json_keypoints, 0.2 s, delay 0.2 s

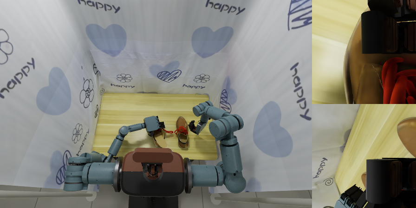R 420 -285 212, 72 64 -25, 49 -23 84, 143, tips -78 -43 124, -125 -203 92, -99 -215 89, -14 -81 61, 6 -92 53. L 379 -2 72, 10 21 -97, 65 -75 -9, 87, tips -71 62 114, -93 163 114, -69 174 112, -12 82 61, 8 91 52. Camera -93 -13 1360, 48 0 -88, 2 -100 1
{"right": {"points": [333.4, -361.9, 242.0, 380.1, -265.8, 143.7, 460.4, -303.4, 281.0], "thumb": [-78.4, -42.6, 123.7], "index": [-125.2, -203.3, 91.8], "middle": [-99.0, -214.8, 88.5], "ring": [-14.1, -81.4, 61.4], "little": [5.5, -91.5, 52.5]}, "left": {"points": [366.8, -27.4, 188.9, 413.6, -42.5, 67.1, 343.9, 37.8, 77.2], "thumb": [-70.6, 62.3, 113.9], "index": [-93.3, 163.3, 114.1], "middle": [-68.9, 174.5, 111.5], "ring": [-12.1, 82.4, 60.8], "little": [8.3, 91.5, 52.5]}}

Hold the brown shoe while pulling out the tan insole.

{"right": {"points": [333.5, -362.0, 242.0, 379.9, -265.8, 143.1, 460.8, -303.6, 281.5], "thumb": [-78.7, -42.7, 123.7], "index": [-125.4, -203.7, 91.5], "middle": [-98.9, -214.6, 88.7], "ring": [-14.1, -81.5, 61.6], "little": [5.5, -91.6, 52.8]}, "left": {"points": [366.1, -27.4, 193.1, 400.5, -31.0, 73.0, 356.3, 22.7, 79.0], "thumb": [-70.8, 62.3, 114.0], "index": [-93.3, 163.2, 114.2], "middle": [-68.9, 174.6, 111.5], "ring": [-12.1, 82.5, 61.0], "little": [8.3, 91.6, 52.8]}}
